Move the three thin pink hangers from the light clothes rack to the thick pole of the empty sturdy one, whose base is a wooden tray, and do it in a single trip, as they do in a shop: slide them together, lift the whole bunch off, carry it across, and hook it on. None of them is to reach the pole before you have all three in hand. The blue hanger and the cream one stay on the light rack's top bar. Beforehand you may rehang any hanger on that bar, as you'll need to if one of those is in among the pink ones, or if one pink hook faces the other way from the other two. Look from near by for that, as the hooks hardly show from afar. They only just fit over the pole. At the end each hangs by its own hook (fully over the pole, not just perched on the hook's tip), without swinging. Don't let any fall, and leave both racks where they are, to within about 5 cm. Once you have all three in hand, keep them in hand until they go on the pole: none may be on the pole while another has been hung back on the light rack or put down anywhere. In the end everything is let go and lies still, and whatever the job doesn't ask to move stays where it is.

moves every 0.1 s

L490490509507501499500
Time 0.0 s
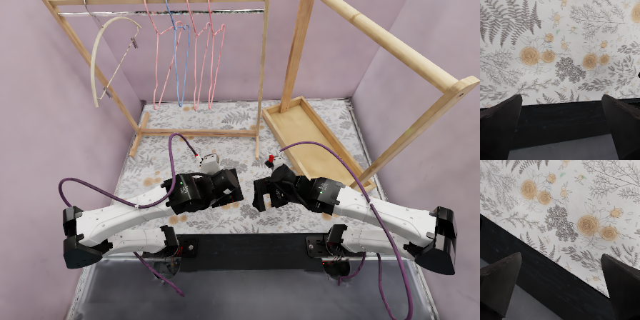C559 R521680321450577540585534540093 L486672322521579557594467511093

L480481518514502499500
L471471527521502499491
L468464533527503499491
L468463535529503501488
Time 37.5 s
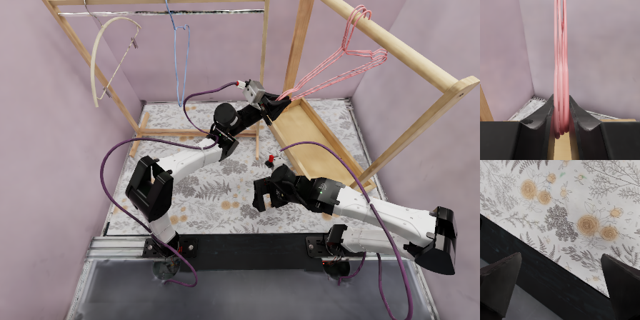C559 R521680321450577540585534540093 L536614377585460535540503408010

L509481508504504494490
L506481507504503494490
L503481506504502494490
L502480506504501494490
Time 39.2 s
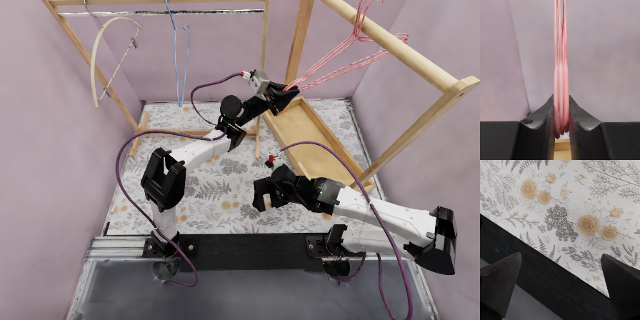C559 R521680321450577540585534540093 L541608381583452528534505406010

L501503503
L501504503
L500503502
hold
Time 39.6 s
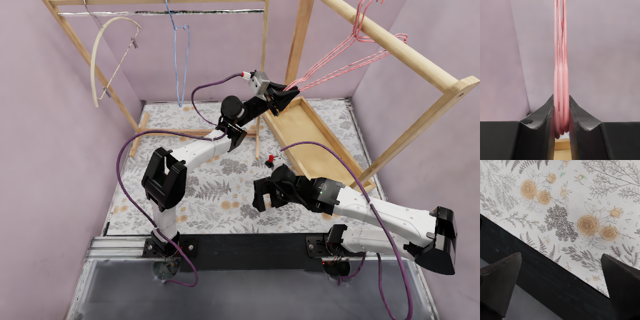C559 R521680321450577540585534540093 L542609381583452528535505406010

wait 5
L501501499
L501501498
L502501498
L503502497
L503507498499501502490
L502512500498500503490
L503518500497501504490
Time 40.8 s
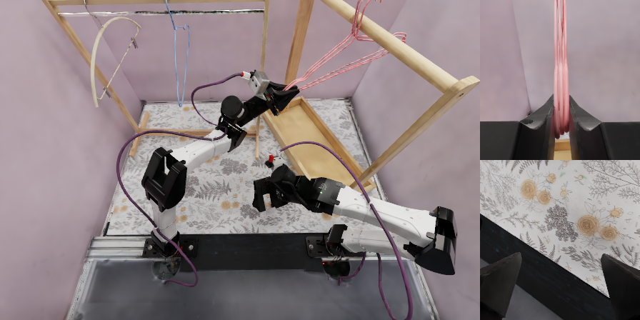C559 R521680321450577540585534540093 L541609382583452529535504407010

L503523500496501504490
L503522500496501504490
L503521500496501504490
L502518499497501504490
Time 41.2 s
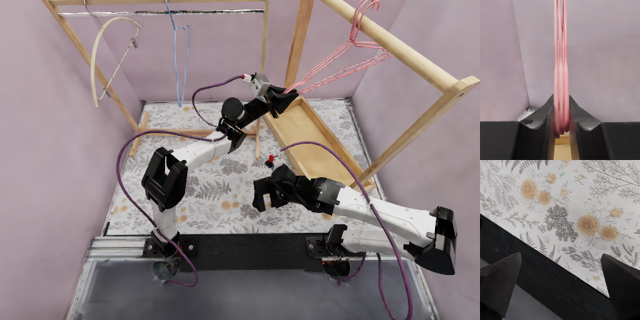C559 R521680321450577540585534540093 L542613382584455530535502406010

L502519499497501504490
L502518499497501504490
L502517499497501504490
L502517499497501503490
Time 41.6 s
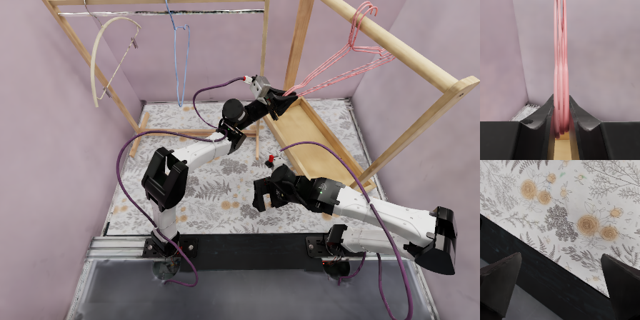C559 R521680321450577540585534540093 L542616382585457531535501406010

L502516498497501503490
L502514498498501503490
L502511498
L501509498
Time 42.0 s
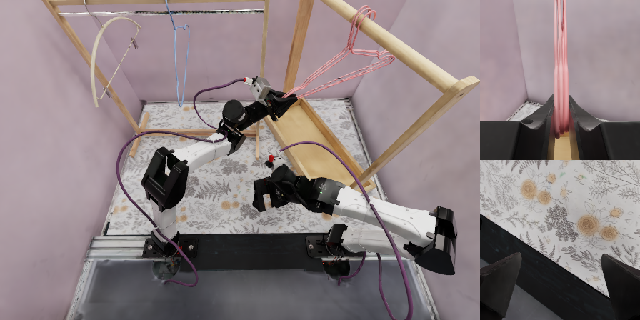C559 R521680321450577540585534540093 L542617383585458532535500406010

L501509498
L501509498
L501507498
L501503498
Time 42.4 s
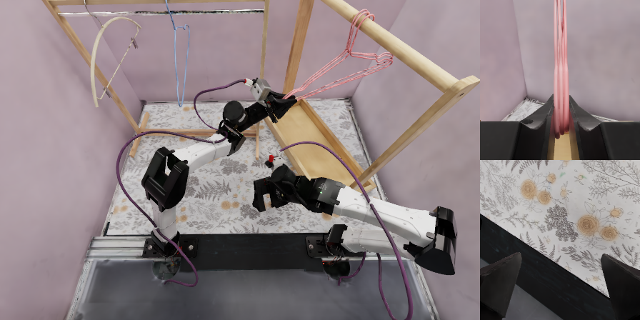C559 R521680321450577540585534540093 L542619383585459532535500406010

L501501498
L501501498
L501501498
L501501498
L501501498
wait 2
L501500499500500500540
L500500499500500500540
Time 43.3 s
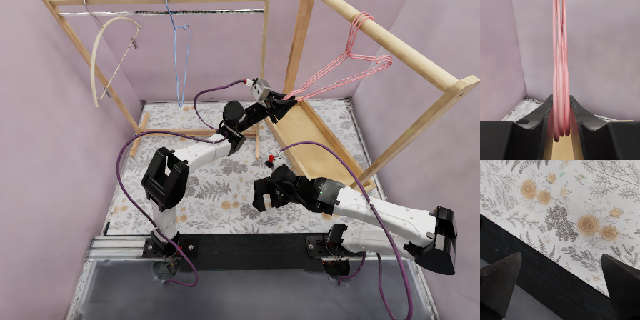C559 R521680321450577540585534540093 L542619382586460532535500406031

L500500499500500500540
L500500500500500500513
L500499500500500500509
hold
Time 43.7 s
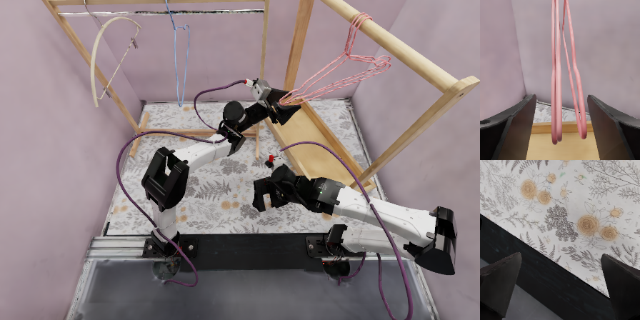C559 R521680321450577540585534540093 L542620382586460532535500406060

hold
hold
hold
L486499494
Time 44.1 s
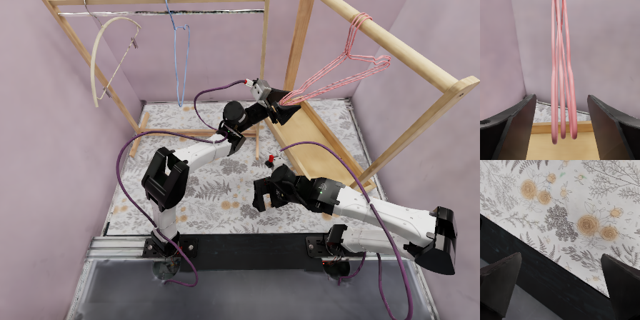C559 R521680321450577540585534540093 L542620382586460532535500406060

L472499489
L470498489
L465489488502500498500
L465487490503499497500
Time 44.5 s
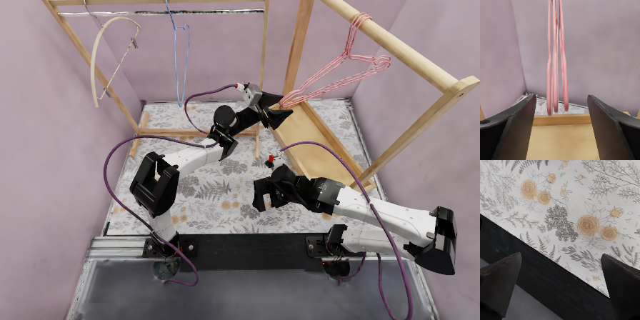C559 R521680321450577540585534540093 L534620378587461532535501406060

L467496490
L477497494
L481497495
L483499496
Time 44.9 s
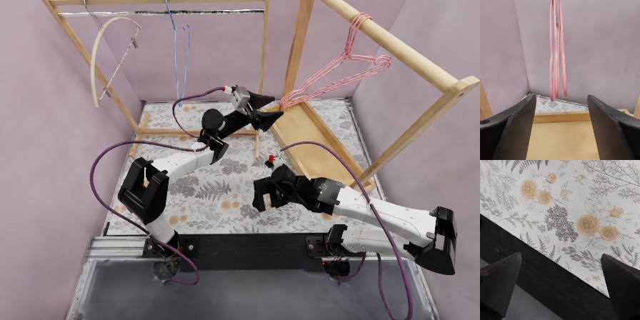C559 R521680321450577540585534540093 L527619375586460531535502406060

L482502497
L483500498
L486498498
L488499498
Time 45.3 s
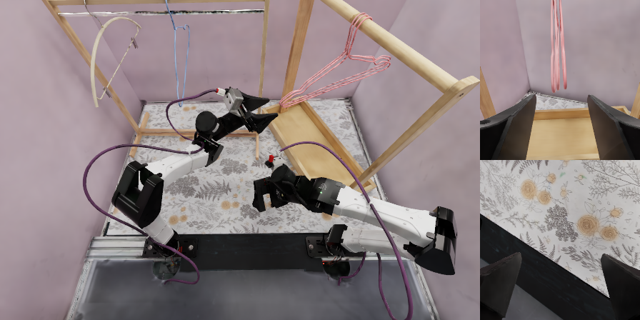C559 R521680321450577540585534540093 L523619373586460531535502406060

L488500498
L488501499
L489501500
L492500501
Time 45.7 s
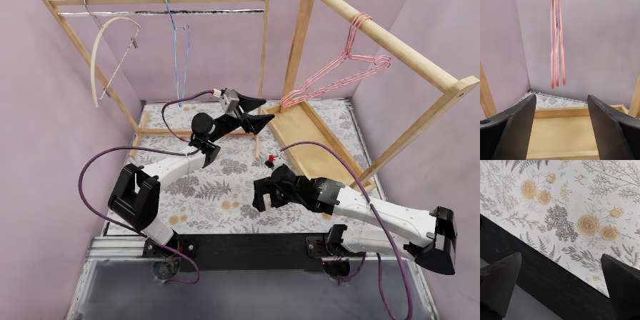C559 R521680321450577540585534540093 L520619372586460531535502406060

L494501502
L496501503
L496502503
L496502503
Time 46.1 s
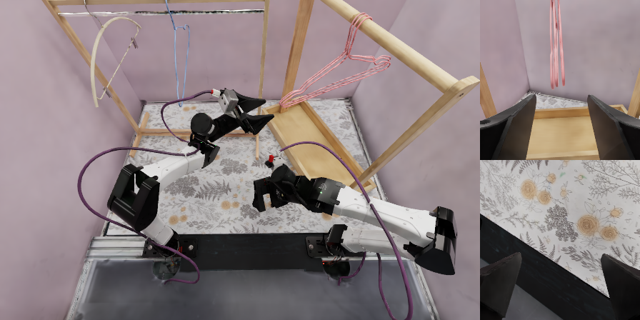C559 R521680321450577540585534540093 L520618372586460531534502406060

L496502503
L497501503
L498501502
hold
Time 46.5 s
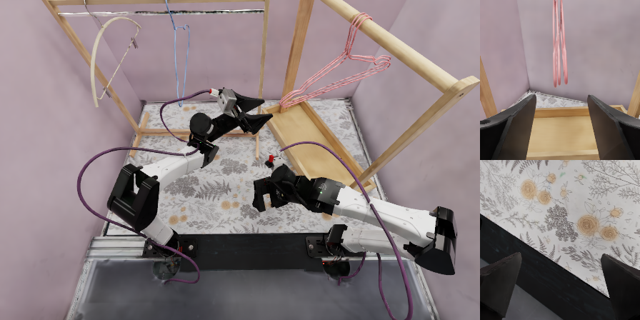C559 R521680321450577540585534540093 L519619373586459532535501406060

hold
hold
hold
hold
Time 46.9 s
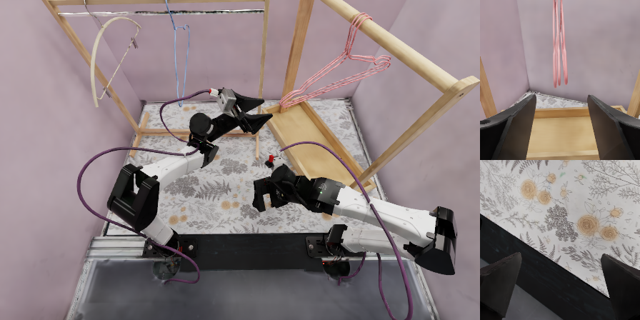C559 R521680321450577540585534540093 L519619372586459531535500406060

hold
hold
hold
hold
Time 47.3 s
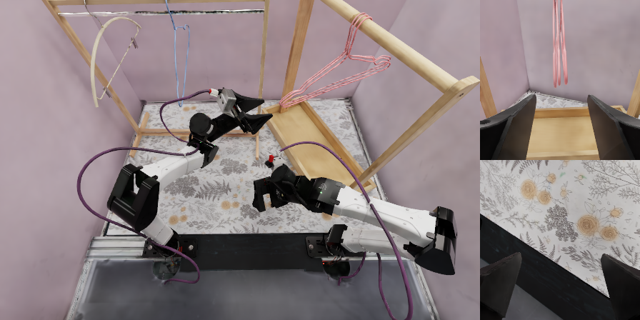C559 R521680321450577540585534540093 L519619372586459531535500406060

hold
hold
hold
hold
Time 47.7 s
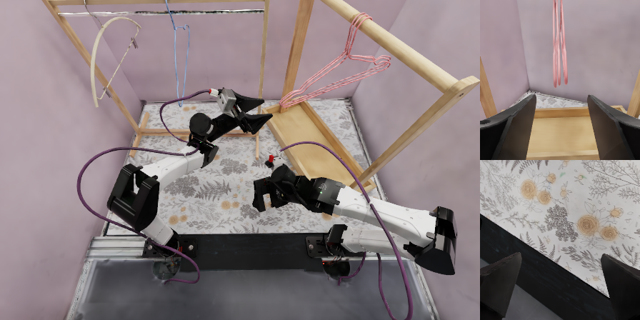C559 R521680321450577540585534540093 L519619373586459531535500406060

done
